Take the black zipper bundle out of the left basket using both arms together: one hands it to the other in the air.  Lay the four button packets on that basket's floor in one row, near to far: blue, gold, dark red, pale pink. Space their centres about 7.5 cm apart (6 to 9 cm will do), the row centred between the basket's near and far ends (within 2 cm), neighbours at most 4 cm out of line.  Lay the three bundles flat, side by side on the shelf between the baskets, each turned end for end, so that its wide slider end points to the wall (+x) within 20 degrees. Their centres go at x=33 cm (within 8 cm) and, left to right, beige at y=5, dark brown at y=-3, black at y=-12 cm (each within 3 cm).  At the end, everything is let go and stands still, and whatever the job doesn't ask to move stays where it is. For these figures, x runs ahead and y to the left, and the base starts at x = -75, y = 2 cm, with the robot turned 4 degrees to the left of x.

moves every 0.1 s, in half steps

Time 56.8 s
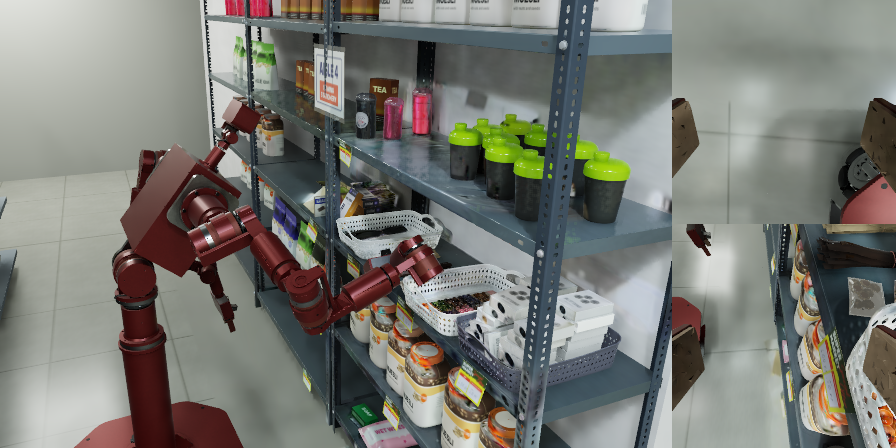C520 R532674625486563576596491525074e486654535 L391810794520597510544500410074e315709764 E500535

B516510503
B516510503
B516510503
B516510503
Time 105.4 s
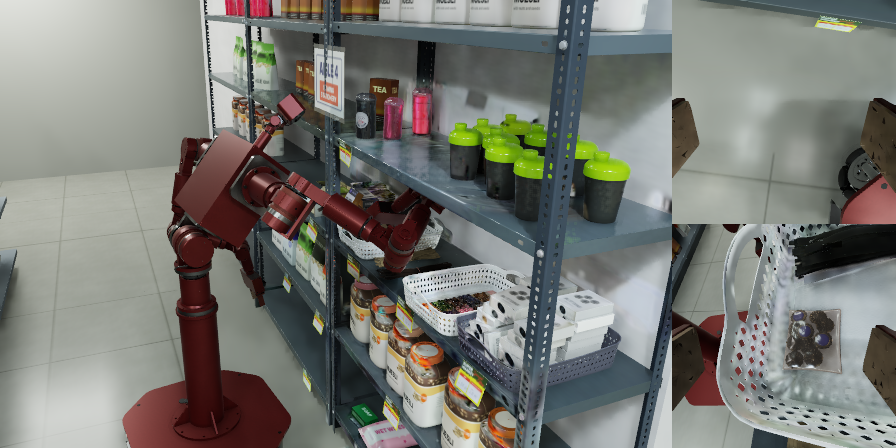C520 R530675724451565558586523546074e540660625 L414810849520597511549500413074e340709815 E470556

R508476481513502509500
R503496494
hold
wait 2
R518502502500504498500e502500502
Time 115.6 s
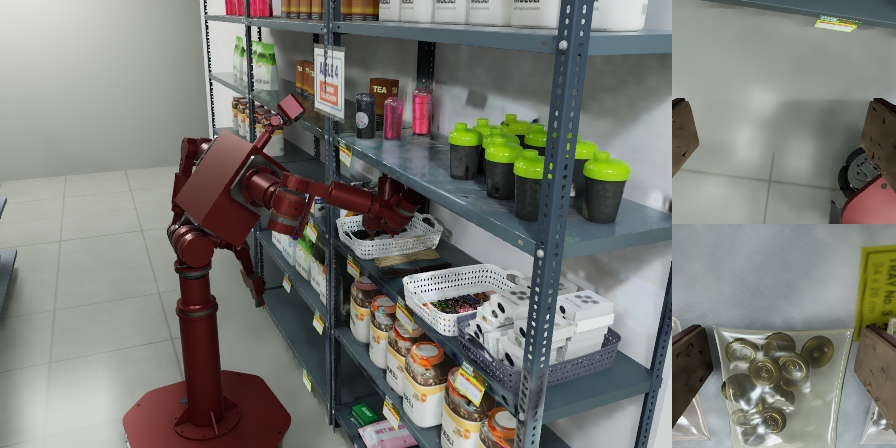C520 R541701747498600506593500537065e543652676 L414810849519597511549500413074e340709814 E470556

hold
hold
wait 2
R502490500514500505500
R502482498527500510500
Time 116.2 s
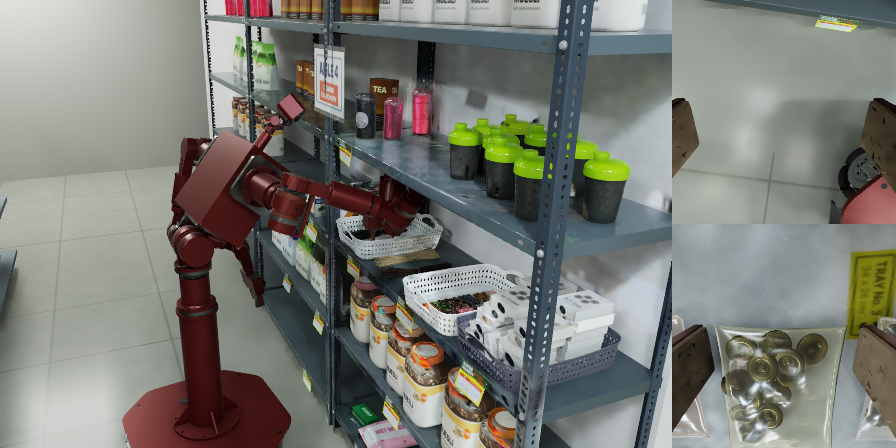C520 R541699747496599512593499537064e544653672 L414810849519597511549500413074e340709814 E470556

R503476494533502511500
R505474492533502513500
R505470488533500513500
R505468486535500511500
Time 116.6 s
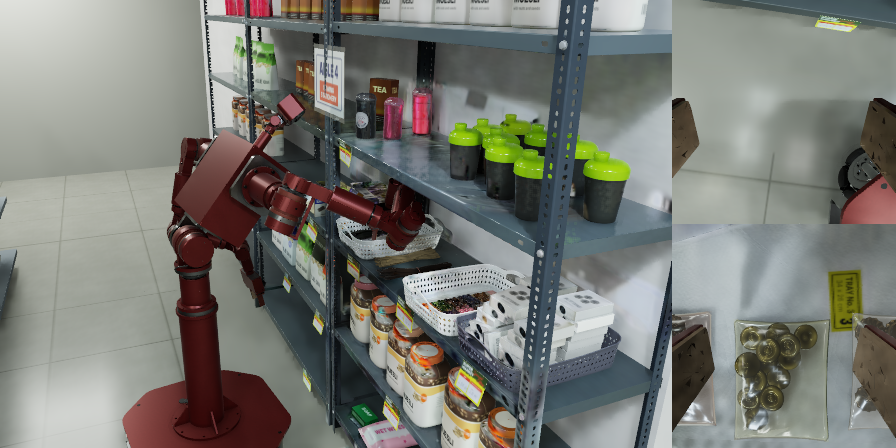C520 R541693746487592538593498537064e545658655 L414810849520597511549500413074e340709814 E470556

R510462477535502513500
R511454469535502513500
R513452463533500511510
R515450461533500513510
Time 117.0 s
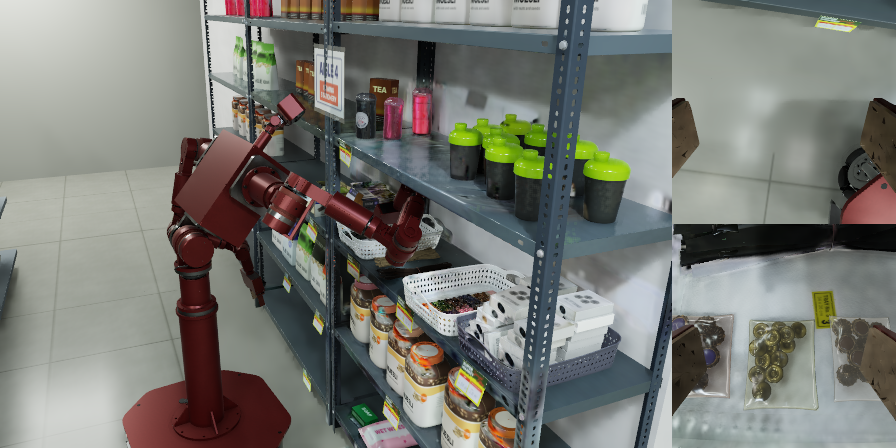C520 R544682739478577560593497537073e542662637 L414810849520597511549500413074e340709815 E470556

R515452461533502513500
R515456463531502511500
R508478479515502507500
R503496494
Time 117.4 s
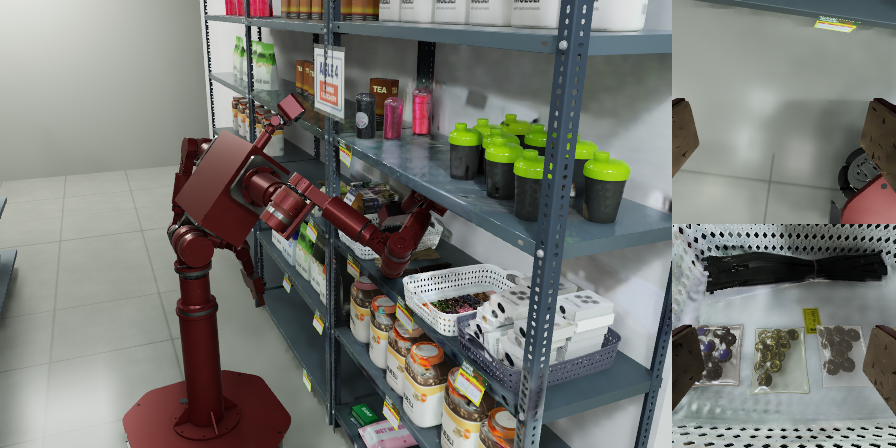C520 R546675733475564573594497535074e538664624 L415810849520597511549500413074e340709815 E470556

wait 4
R500502498e500500498
R505504492498506506500e498502496
R513506483493514513500e495504492
R518510473490520519500e493504485
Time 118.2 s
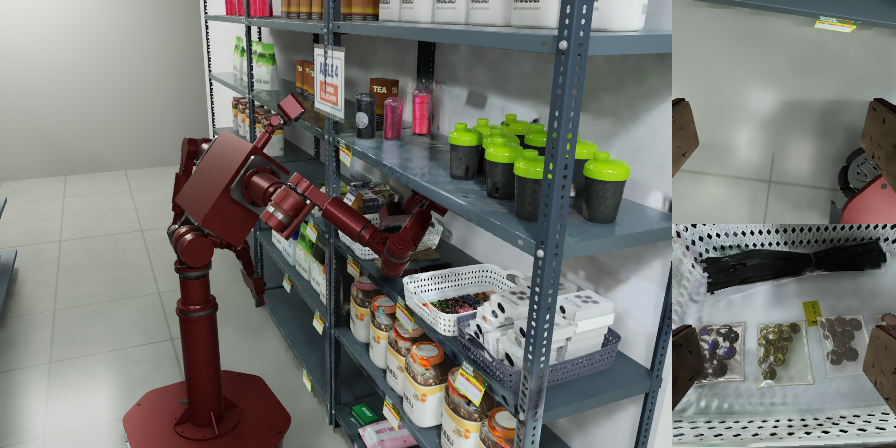C520 R548676731475564572596505528074e537664623 L414810849520597511549500413074e340709815 E470556

R523512466488526525500e490506481
R526514458486532529500e488506477
R526516450485536531500e486506473
R529518444483538535500e484506471
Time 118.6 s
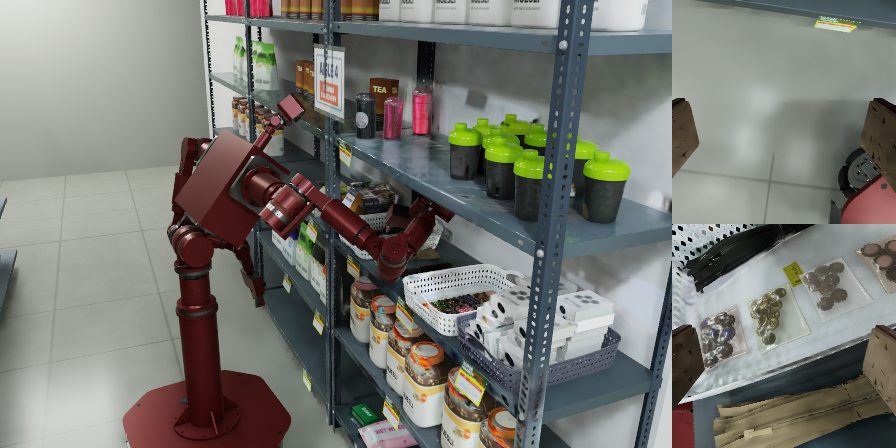C520 R553679721478567571595530501074e535665618 L414810849520597511549500413074e340709815 E470556

R527518442483542537500e486504473
R525516440483544537500e484502471
R526516436481544538500e486500471
R524514436481544537500e486498473
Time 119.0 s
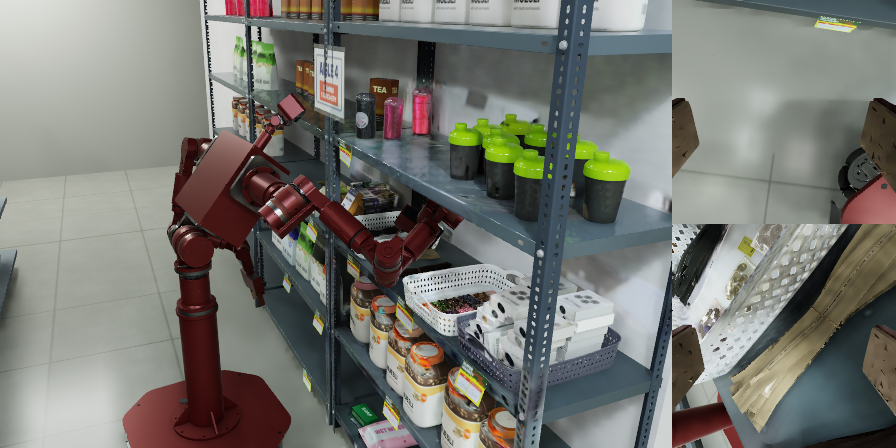C520 R559682708482571568577554464074e532665613 L414810849520597511549500413074e340709815 E470556

R520512435483544535500e484498471
R517512437483542535500e486496473
R513510441483540531500e488494477
R511506447486536527500e488494477
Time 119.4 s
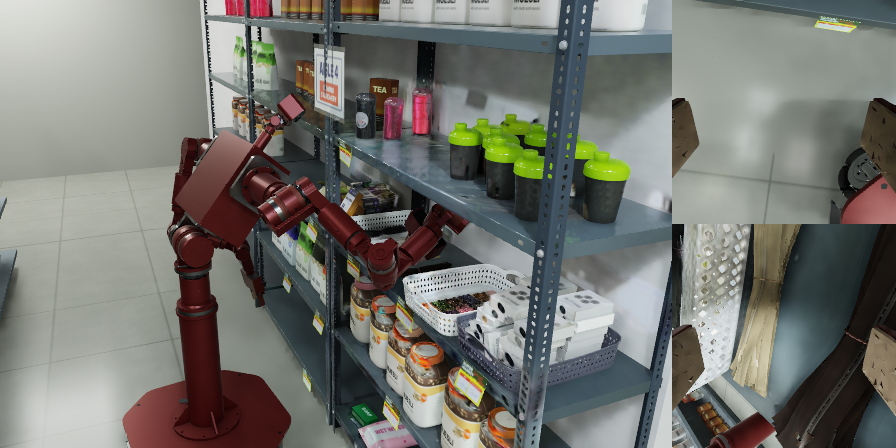C520 R563684695484575564545563436074e529665607 L414810849520597511549500413074e340709815 E470556

R510506451488532525500e490494481
R508504458488528521500e493494485
R505502466490524517500e493494487
R504502476493516511500e495496490
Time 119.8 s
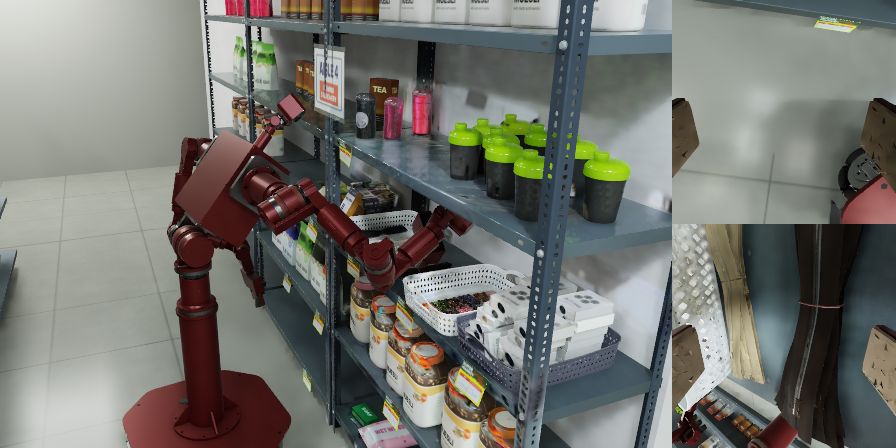C520 R564685687485578561521563425074e528664604 L414810849520597511549500413074e340709815 E470556

R501502486496508506500e497498494
R501500494e498500498
hold
hold
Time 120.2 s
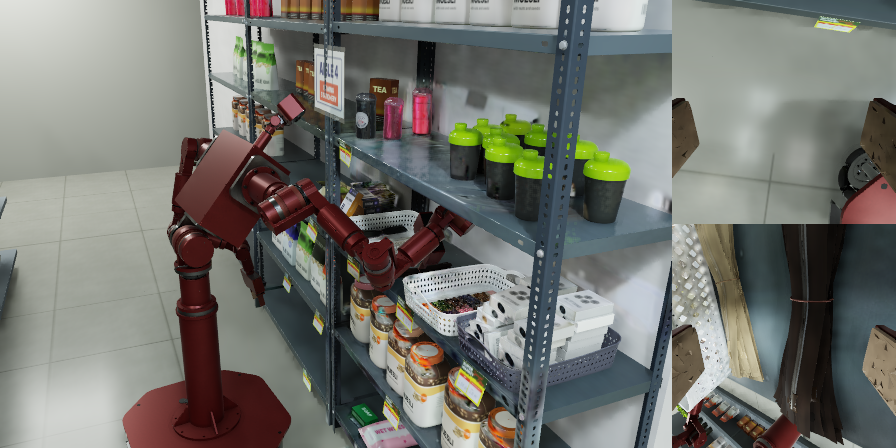C520 R564685686485578560518562424074e528663604 L414810849520597511549500413074e340709815 E470556

hold
hold
R498510504490500497481
R497522510480502496481
R499520510484502497495
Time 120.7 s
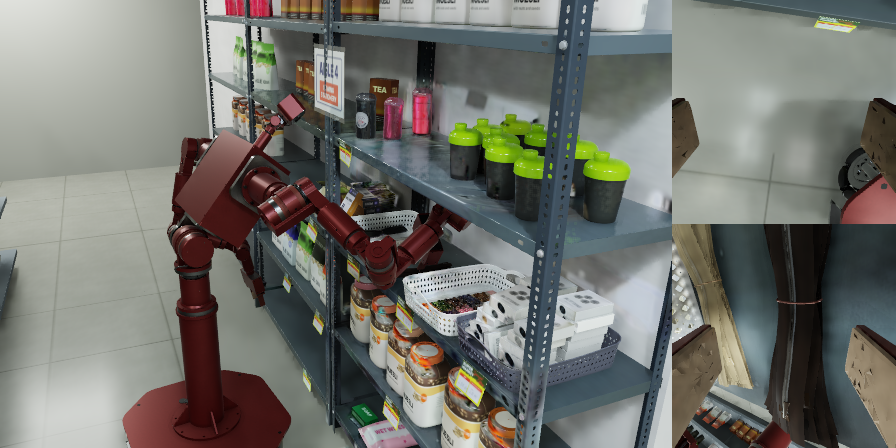C520 R564689686487584553517555418057e529663606 L414810849520597511549500413074e340709815 E470556

R499518508484500495500
R497524510478500494500
R497524512478500494500
R497522512478500494500
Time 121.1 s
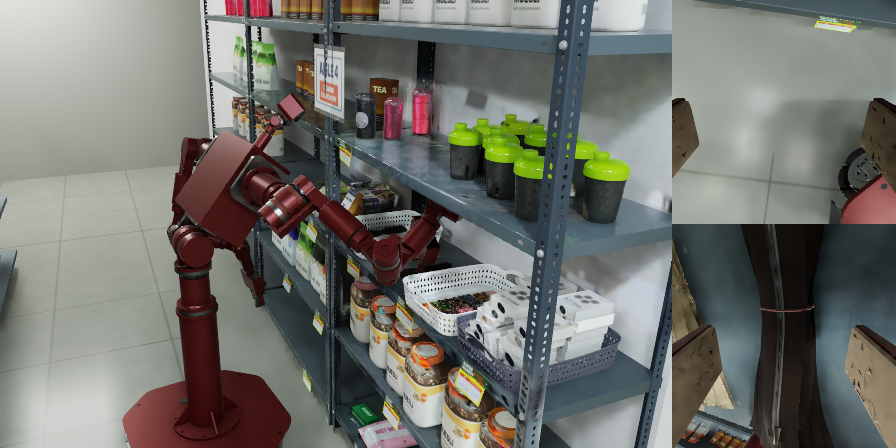C520 R563694688490591539519540410057e533663612 L414810849520597511549500413074e340709815 E470556

R497522510476500494500
R499520510480500496500
R499518506476500494500
R500520504471500491500
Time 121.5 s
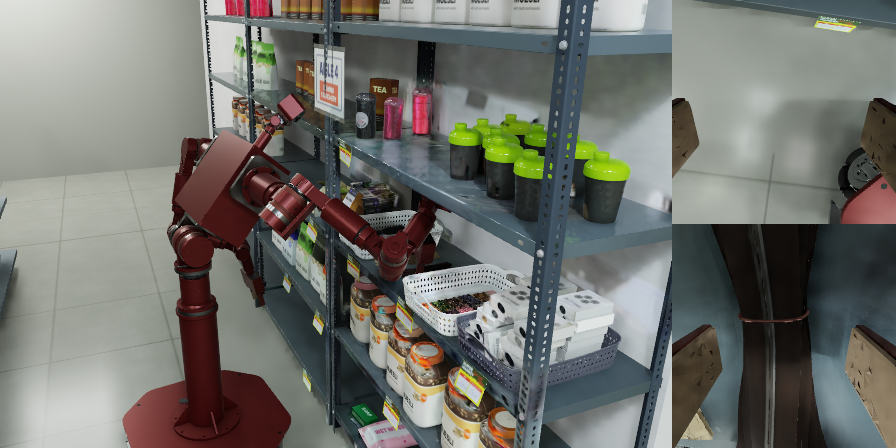C520 R563699689495598521520522404057e537664621 L414810849520597511549500413074e340709815 E470556

R499518506470498494500
R500516504472498494500
R502508502484500495460
R500500502496500498460
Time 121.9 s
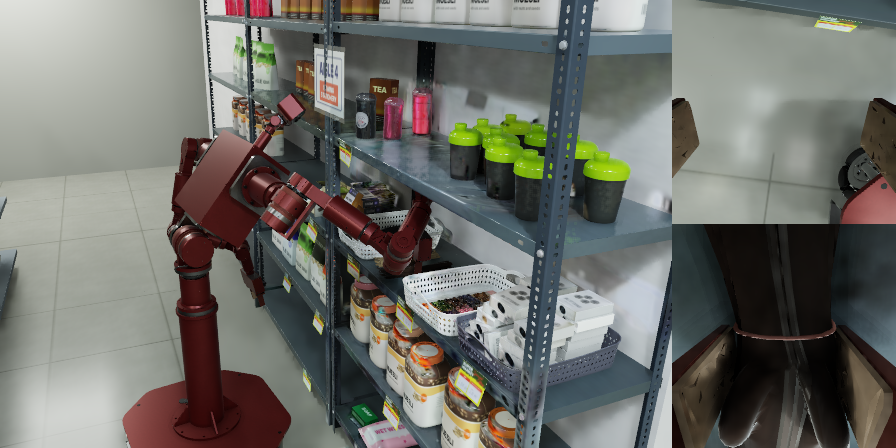C520 R563701691499600506522506403041e540664629 L414810849520597511549500413074e340709815 E470556

R500500502500500500460
R500500500500500500460
R500500500500500500460
R500494502514500503490
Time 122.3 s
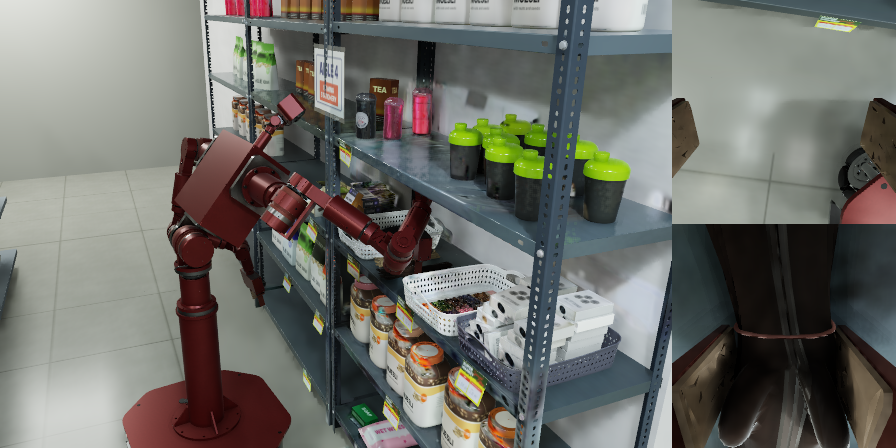C520 R563701691498600508522508403041e539664628 L414810849520597511549500413074e340709815 E470556

R500488502528500506490
R500486500531500509490
R502482500533500509490
R506474503533502509490
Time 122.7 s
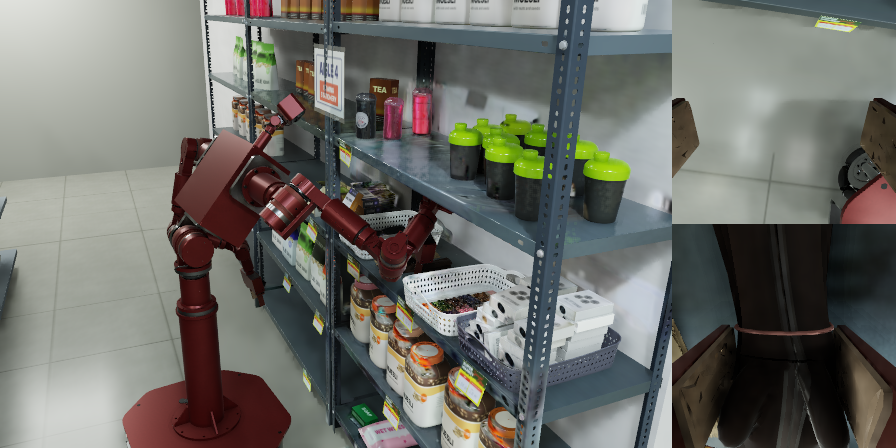C520 R563697692492595532521533408041e536664618 L414810849520597511549500413074e340709815 E470556

R508466505533502509490
R508460505535500509490
R510456505533500509490
R513450507533502509490
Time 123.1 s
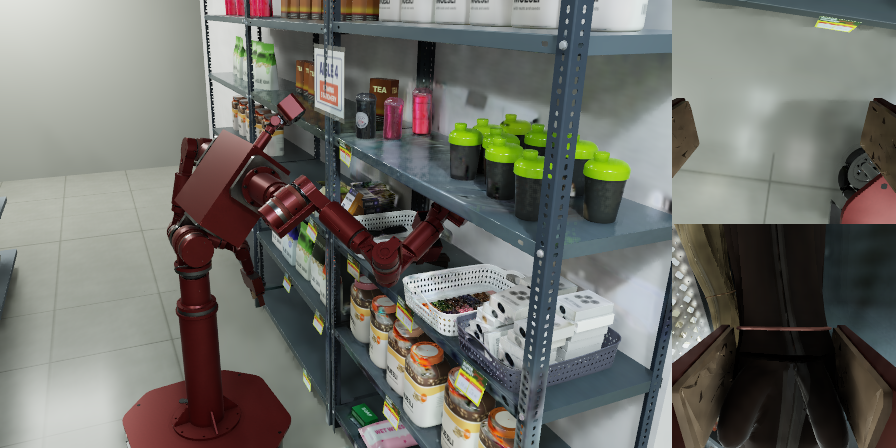C520 R565687693486582555517557420040e532665612 L414810849520597511549500413074e340709815 E470556

R515444509535500509490
R517442510533500509490
R517440510533500509490
R517434508535500509490
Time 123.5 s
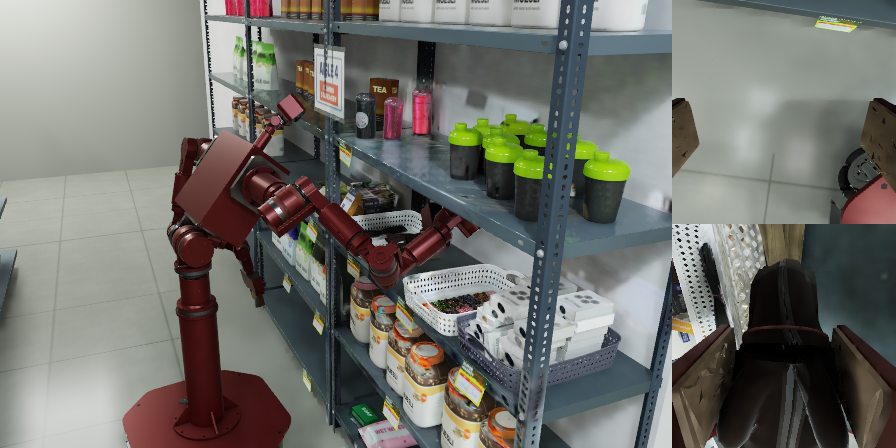C520 R569674695481564575512577437040e532666612 L414810849520597511549500413074e340709815 E470556

R517430508535502509490
R515434507532500507490
R513436507532500507490
R508464505518500504490
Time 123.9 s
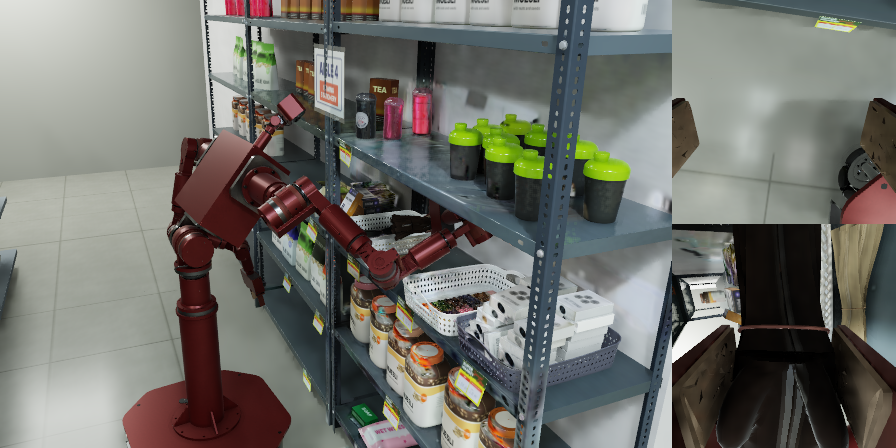C520 R572661697479544587507590456040e532668614 L414810849520597511549500413074e340709815 E470556

R502492500
hold
hold
hold
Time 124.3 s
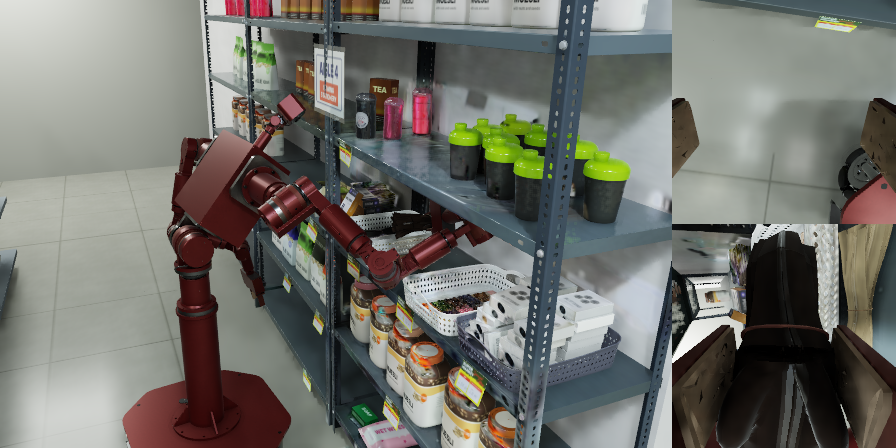C520 R573660697479543588507590457040e533668615 L414810849520597511549500413074e340709815 E470556

hold
hold
R500500500509480461490
R500500500519460419490
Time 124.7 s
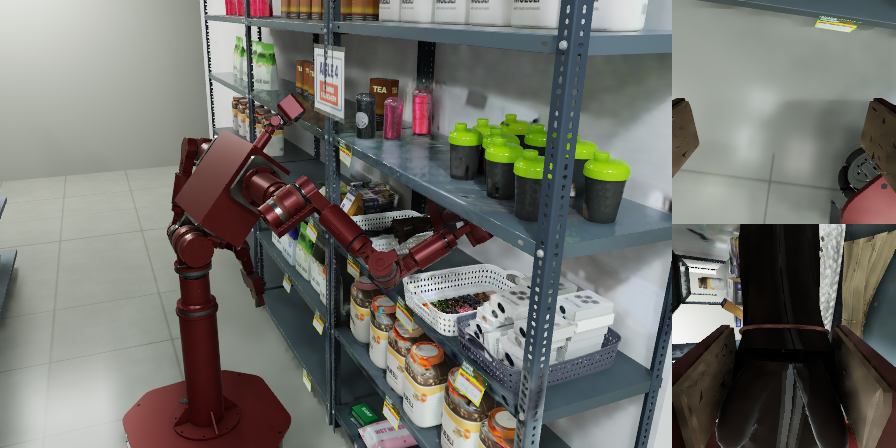C520 R573661697478543587533588465040e533669616 L414810849520597511549500413074e340709815 E470556

R500500500522456412490
R500500500522456412490
R500500500522456412490
R500500500522456412490
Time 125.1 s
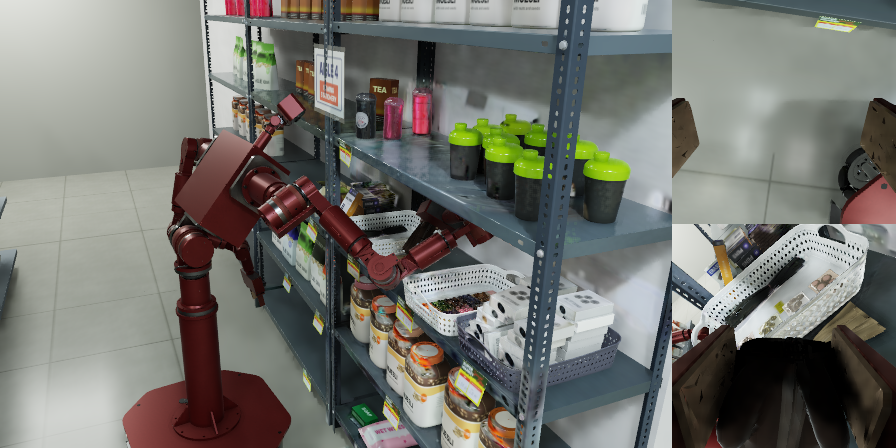C520 R573661697478543587590544500040e533671618 L414810849520597511549500413074e340709815 E470556

R500498500522456414490
R500498500522456414490
R500500500522456412490
R500500500522456412490
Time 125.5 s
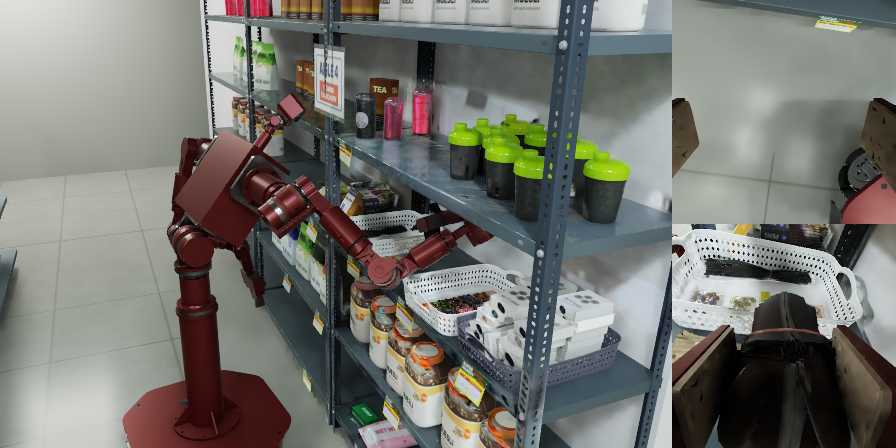C520 R573661697478543587590474536040e534672621 L414810849520597511549500413074e340709815 E470556

R500500500522456412490
R500498500522456412490
R500498500522456414490
R500500500522456414490
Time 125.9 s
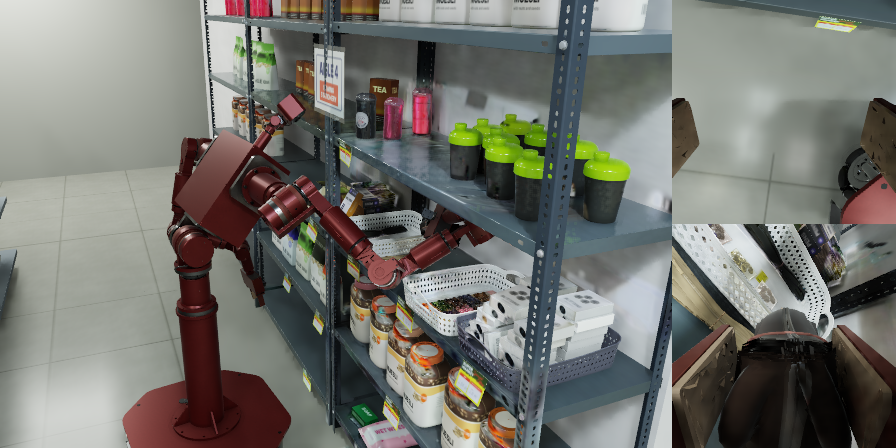C520 R573661697478544587533419549040e534673623 L414810849520597511549500413074e340709815 E470556

R500500500522456412490
R498500500522456412490
R502512502506476452490
R506522503491498491490
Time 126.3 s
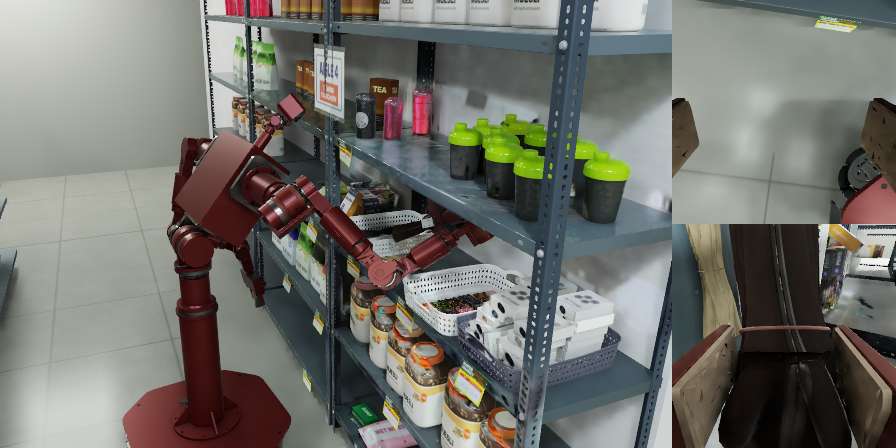C520 R573663697478546586481412543040e534673624 L414810849520597511549500413074e340709815 E470556

R506526503486500497490
R506526503486500497490
R506520501490500497490
R506522501490500497490
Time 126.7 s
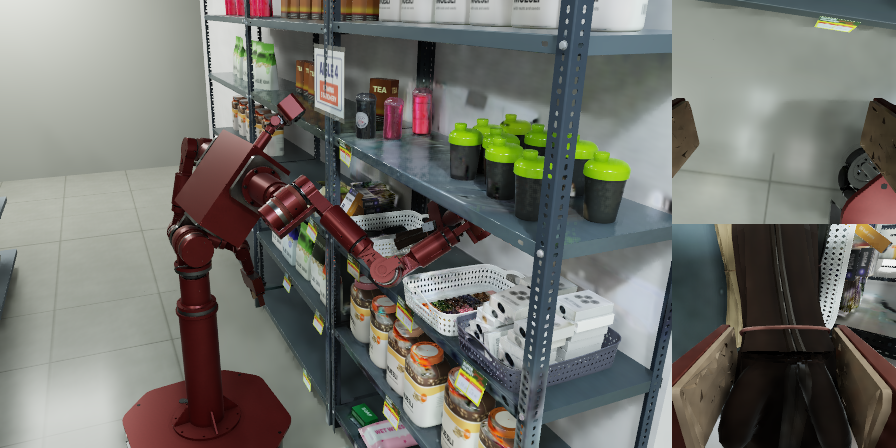C520 R574668697479554581479416550040e535672624 L414810849520597511549500413074e340709815 E470556

R506526501488500497490
R506526501486500497490
R508526503486500497490
R508526503486500497490
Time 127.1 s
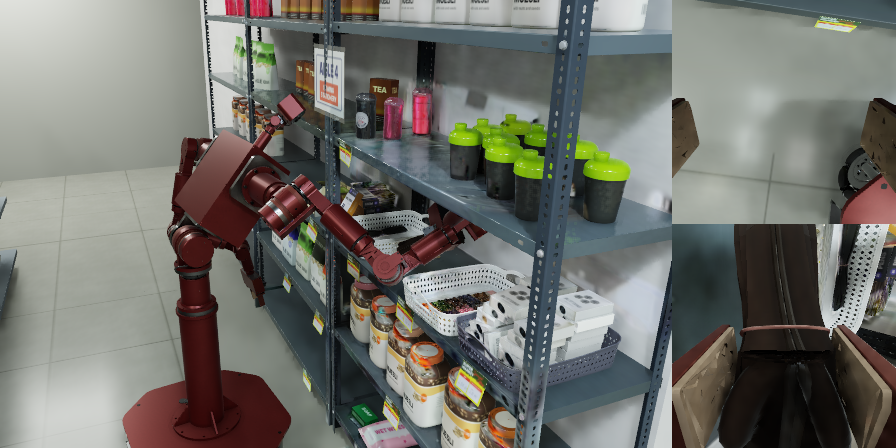C520 R576674697480563575477423559040e536670624 L414810849520597511549500413074e340709815 E470556

R504516500490500497490
R504516500490500497490
R508524503486500497490
R508526503486500497490
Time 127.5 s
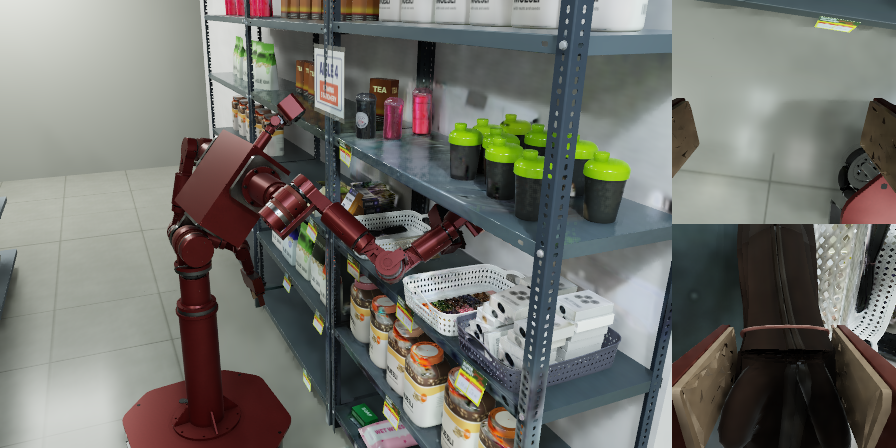C520 R577679698482570569475429566040e537669625 L414810849520597511549500413074e340709815 E470556

R508526503486500497490
R506520503488500497490
R506520503488500495490
R508526503484500495490
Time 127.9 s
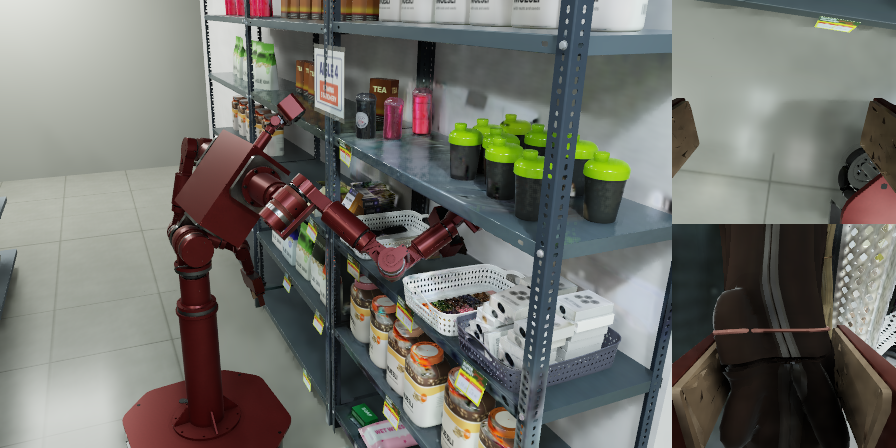C520 R579684698484577561474437573040e538668626 L414810849520597511549500413074e340709815 E470556

R510526503484500497490
R510524505484500497490e508482503
R506516503488500497490e506482497
R506518501486500497490
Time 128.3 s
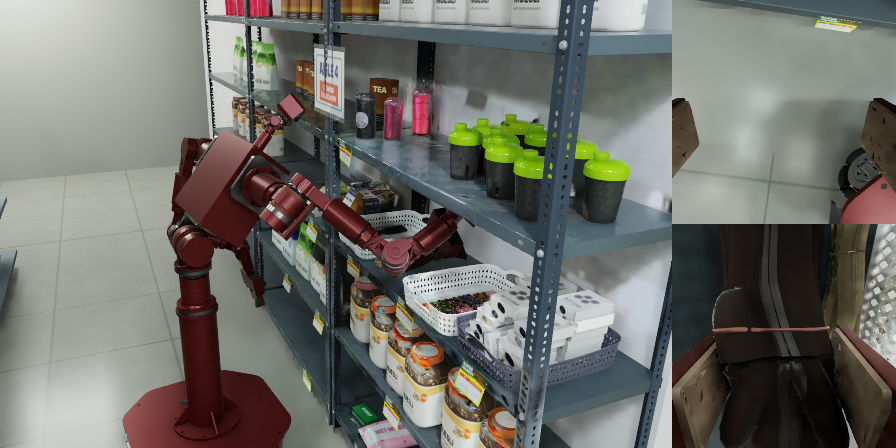C520 R580689699486584552471446579040e539665628 L414810849520597511549500413074e340709815 E470556

R508524503482500494490
R506526503480498494490
R504518502484500497490
R506518503484500497490
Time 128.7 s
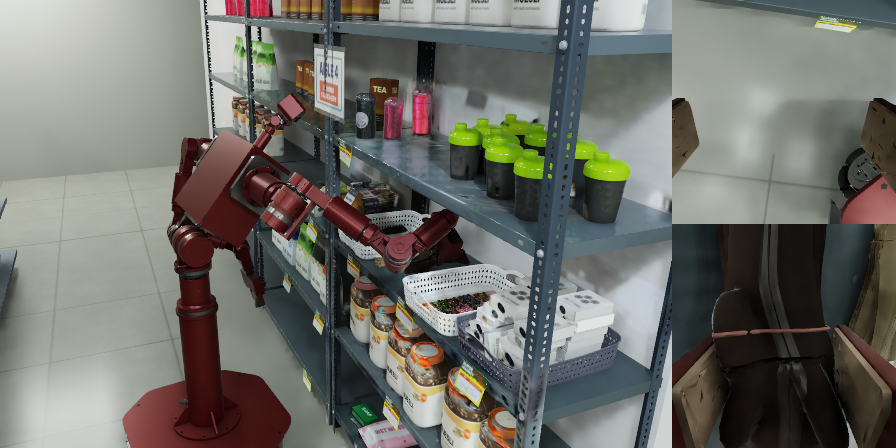C520 R582694699490591541470458585040e541663631 L414810849520597511549500413074e340709815 E470556

R508524503478500494490e511478513
R508524503476500494490e511476513
R506520501472500494490
R502518500469500491490
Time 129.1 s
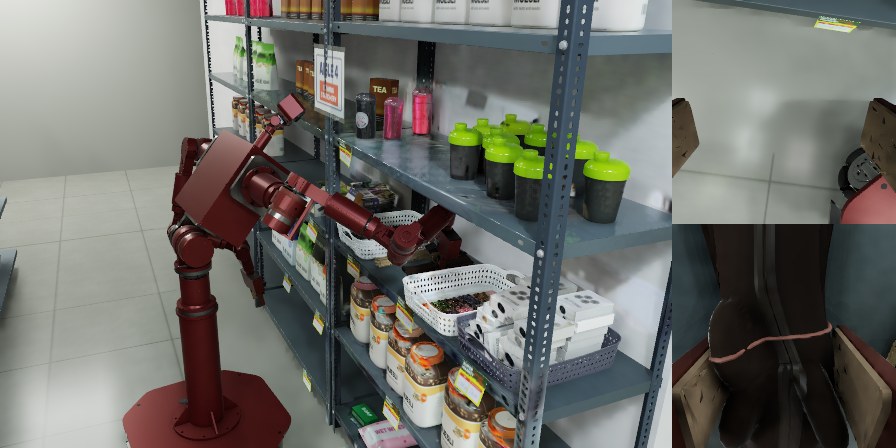C520 R583699699494597522468477592040e543659636 L414810849520597511549500413074e340709815 E470556

R502514500469498491490
R502512500468500493490
R500504502482500496516e509480517
R500498502498498498516e502486496
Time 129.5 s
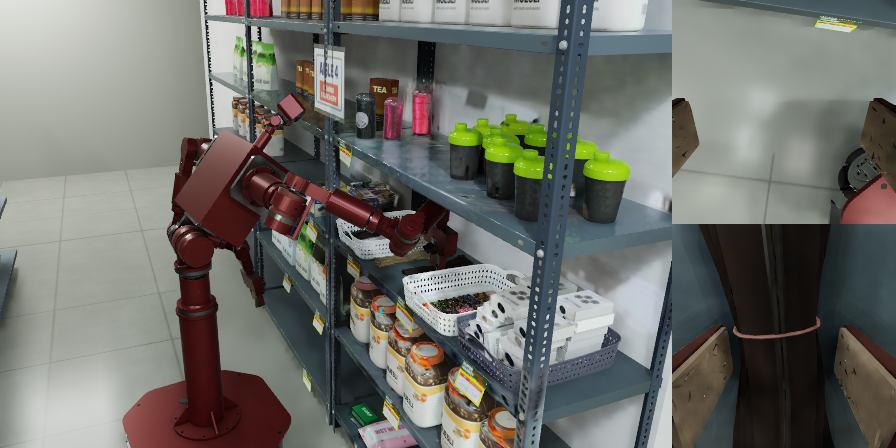C520 R583701700498600505467495594052e545656643 L414810849520597511549500413074e340709815 E470556

R500500498500500498509
hold
hold
hold
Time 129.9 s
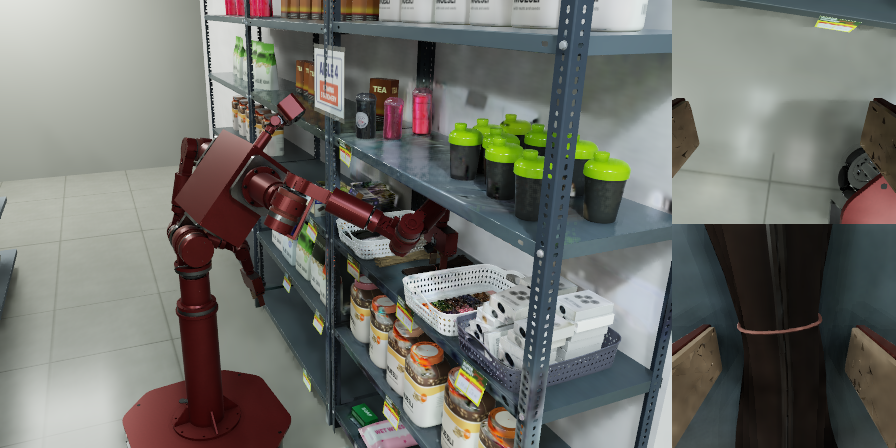C520 R583701700499600505467495594057e545656642 L414810849520597511549500413074e340709815 E470556

R500494502512500503500
R500488502524500506500
R500484498529500509500
R500482498529500509500
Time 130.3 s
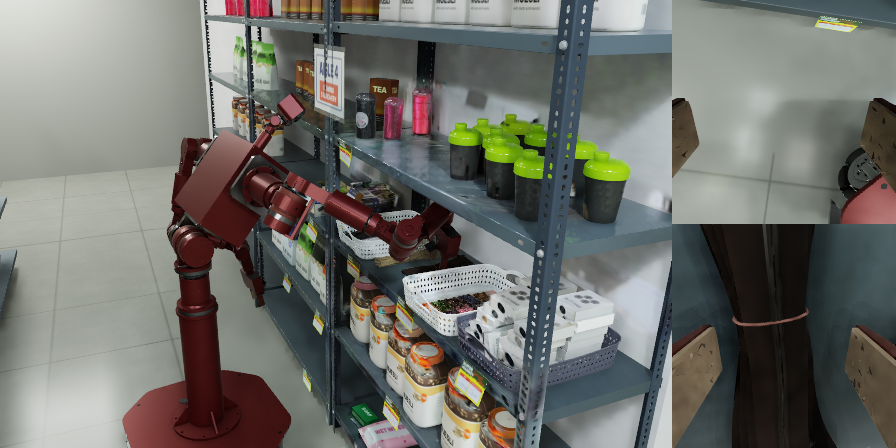C520 R583698700494597522467477592057e544657636 L414810849520597511549500413074e340709814 E470556

R501476494530502507500
R501470490530502507500e489492447
R503468488530500507500e488490449
R503468488530500507500
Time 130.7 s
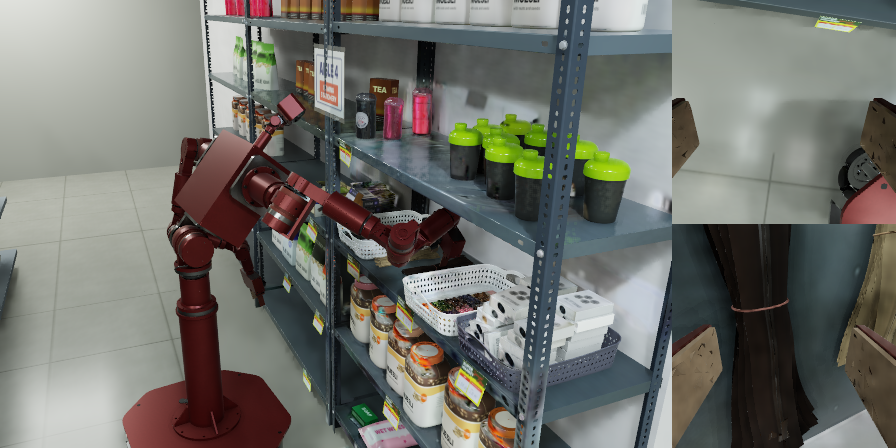C520 R583691699489589544469455584057e541657626 L414810849520597511549500413074e340709815 E470556

R501470490529500509500
R503470490527502508500
R503484494514502503500
hold
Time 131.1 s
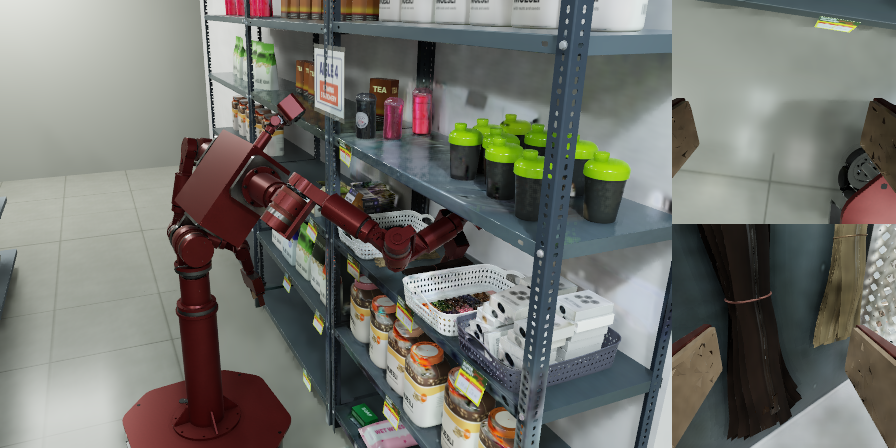C520 R584687697485581557472441576057e539658621 L414810849520597511549500413074e340709815 E470556

hold
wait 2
R485498511500498502500e499506506
R452496540501496508500e500524522
R418496563501494512500e499542536
